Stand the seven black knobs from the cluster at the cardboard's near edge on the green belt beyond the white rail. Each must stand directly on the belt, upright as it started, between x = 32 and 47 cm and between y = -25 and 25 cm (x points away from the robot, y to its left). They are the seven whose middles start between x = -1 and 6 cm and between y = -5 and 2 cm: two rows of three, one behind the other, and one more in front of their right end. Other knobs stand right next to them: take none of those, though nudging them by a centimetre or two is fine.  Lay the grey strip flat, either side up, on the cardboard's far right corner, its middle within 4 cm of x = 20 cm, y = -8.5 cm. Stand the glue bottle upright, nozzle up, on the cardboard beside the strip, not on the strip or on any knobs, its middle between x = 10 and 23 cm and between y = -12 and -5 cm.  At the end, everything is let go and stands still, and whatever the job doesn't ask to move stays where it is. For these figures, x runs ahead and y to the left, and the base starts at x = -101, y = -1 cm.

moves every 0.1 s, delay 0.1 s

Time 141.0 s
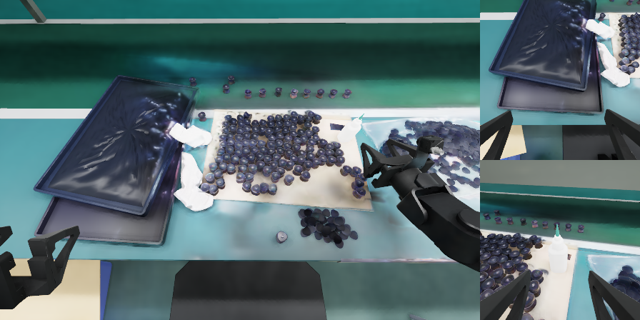C560 R580607321484521596599500517063e638559233 L426584267500570571600500500099e447594171

hold
hold
hold
hold
hold
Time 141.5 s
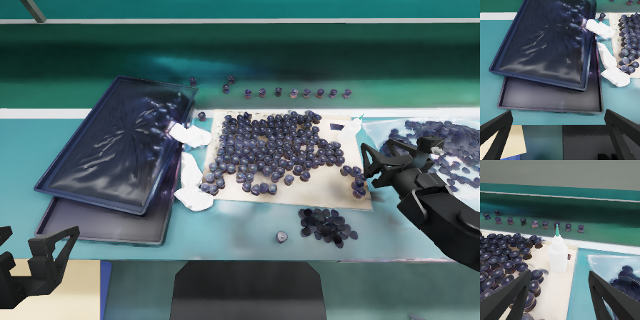C560 R580607321484521596599500517063e638559233 L426584267500570571600500500099e447594171

hold
hold
hold
hold
hold
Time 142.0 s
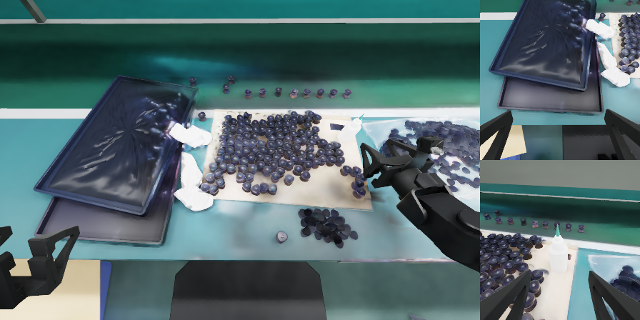C560 R580607321484521596599500517063e638559233 L426584267500570571600500500099e447594171

done
